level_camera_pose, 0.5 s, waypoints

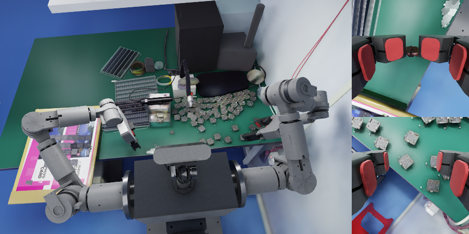R 431 1174 574, -31 90 30, 71 1 70, 106. L -287 1214 539, 7 100 7, 41 3 -91, 2. Camera 1284, -2 87 50, 100 2 0
R608793393469590530571501570106 L428803385507600507541503409002

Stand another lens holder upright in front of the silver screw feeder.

R608793393470590530571501570106 L446800391547578541555510417000
